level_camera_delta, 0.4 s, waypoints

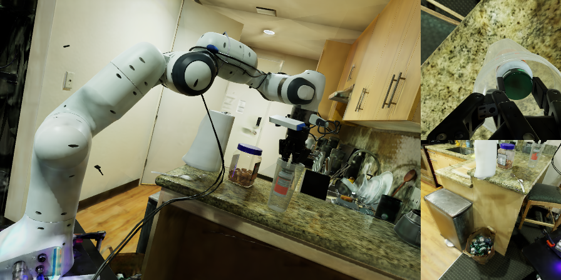R 341 172 975, 4 100 4, -48 -1 88, 38. Camera 341, 4 15 99, 97 -26 0

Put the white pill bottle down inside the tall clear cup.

R507511500498501498462
